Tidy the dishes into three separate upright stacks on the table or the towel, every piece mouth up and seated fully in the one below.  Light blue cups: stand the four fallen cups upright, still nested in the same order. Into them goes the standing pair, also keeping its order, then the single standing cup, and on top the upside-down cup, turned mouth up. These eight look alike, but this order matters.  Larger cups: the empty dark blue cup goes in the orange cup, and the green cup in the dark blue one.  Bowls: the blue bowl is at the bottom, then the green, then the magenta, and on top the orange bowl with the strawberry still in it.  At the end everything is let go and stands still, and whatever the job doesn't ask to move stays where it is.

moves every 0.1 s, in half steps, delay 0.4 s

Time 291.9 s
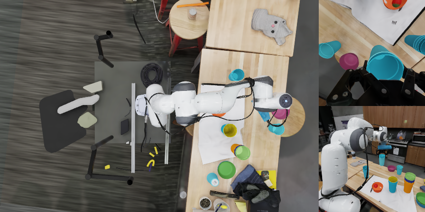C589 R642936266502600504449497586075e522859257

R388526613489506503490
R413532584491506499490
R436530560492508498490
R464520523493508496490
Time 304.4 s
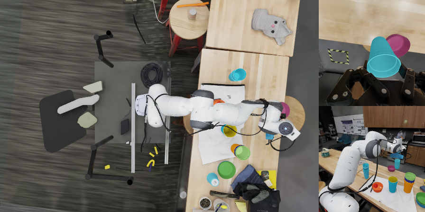C589 R680955227532595500499500600075e543875249

R365420607500506507490
R363430613500506507490
R362448619500506507490
R360458623499506506490
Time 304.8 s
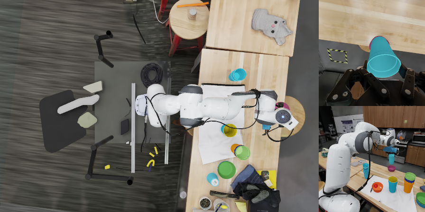C589 R667937243532595501499500600075e528863253

R359474624499504506490
R360484623499504506490
R359494620498506503490
R363502617498506503490
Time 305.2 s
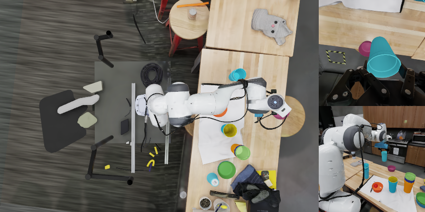C589 R652927262531595501499499600075e513856255

R367510610496506502490
R376514604496506502490
R398514577496508502490
R418512554497508501490
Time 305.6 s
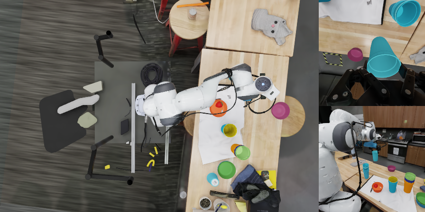C589 R635924284530595502498498600075e500852256

R449508521497508501490
R469504498496506500490
R483500486497506498490
R488498484497506498490
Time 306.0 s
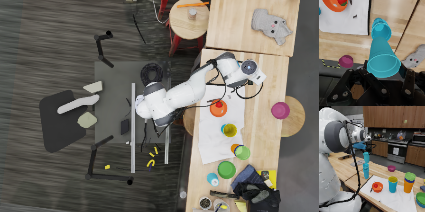C589 R620927302529596502498498600075e492851256

R489496487498506499490
R491496488498506499490
R493496489
R493498492
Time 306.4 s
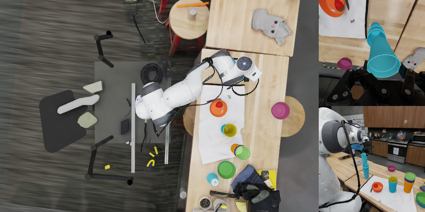C589 R618928303528596502498499600075e489851256

R494498494
R498500496
hold
hold
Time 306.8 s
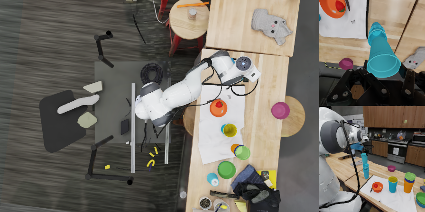C589 R617927302529596501500499600075e488851255

hold
hold
hold
R503522499
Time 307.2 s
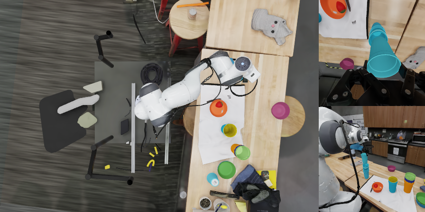C589 R616927301529596500501499600075e488851255

R504542498
R505572499503500499490
R511592502
R512604503
R513604505
R513592505
R513580505
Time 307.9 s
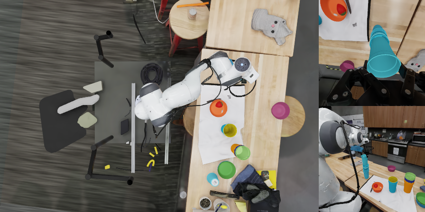C589 R615934301528596500501500600075e489851255

R513562505
R513552505
R513538505
R511532504
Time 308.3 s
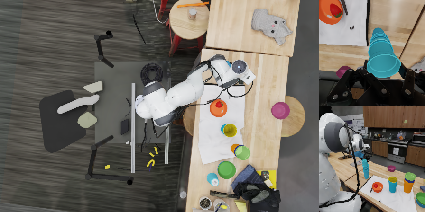C589 R615949300527596500501499600075e493851256

R511520504
R510514503
R509508505
R509508505
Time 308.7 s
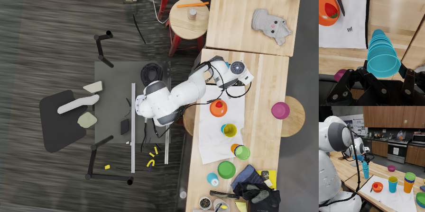C589 R616956301528596500501499600075e495852257

R509506505
R509506505
R508506502
R507504504
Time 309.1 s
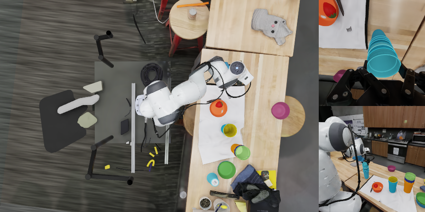C589 R616956301528596501501499600075e496852258

R505500503
R502498504
hold
hold
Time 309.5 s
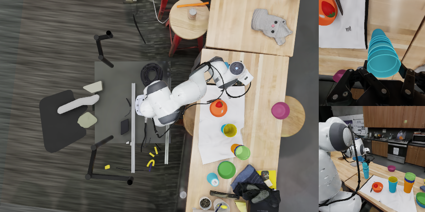C589 R616957301529596501501498600075e497852258

hold
hold
R501498498500500500514
R501498498500500500514
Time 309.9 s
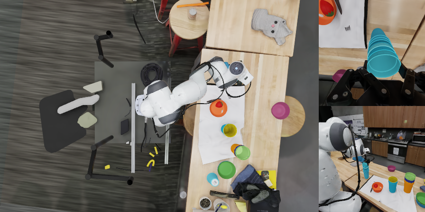C589 R617957301529596501501498600075e497852258

R500498500500500500514
R500498500500500500508
R496478500
R488458500
R495444497
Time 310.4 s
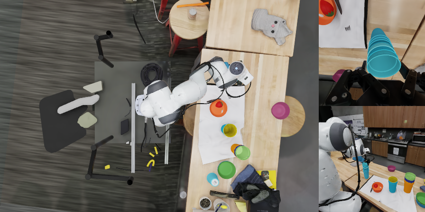C589 R617957301529596501501498600089e497852258

R498440492498498503500
R531448483494492506495
R562460476492484509495
R603482465486472513488
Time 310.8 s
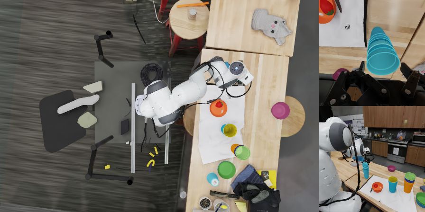C589 R618954301531595502501498600089e496852258

R636502461482464515492
R652532452480458519484
R659552444476454521491
R650572432476452521484
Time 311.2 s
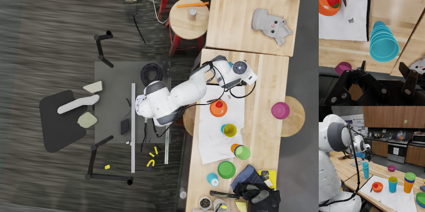C589 R624946298532595500496502600082e499852258

R642580425476450521491
R629586417475450520484
R620588412476450518491
R611592407474450517484
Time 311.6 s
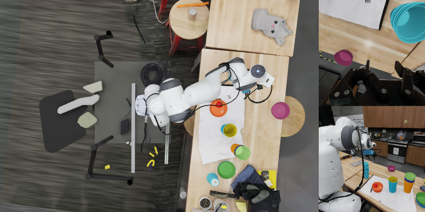C589 R645950289527596495476512596064e516858260

R604594403474450517491
R596594405477454517487
R590592409479460516495
R572574426486470513495
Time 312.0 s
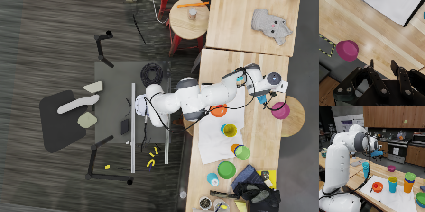C589 R662963274522597489453520586046e535868261

R558560443490480510500
R536534470493488508500
R520514489494492506500
R508502502494492506500
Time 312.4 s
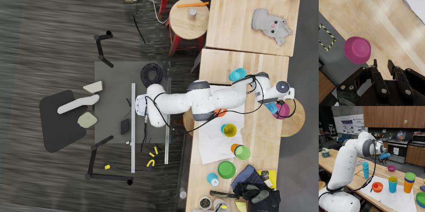C589 R675977259520597484437525573033e547879259

R500498504496494507500
R497500505496494507500
R495502504496494507500
R497504505497496505500
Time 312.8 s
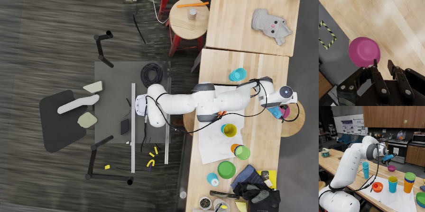C589 R680981255520596483435526571033e552885257

R498504503
hold
hold
hold
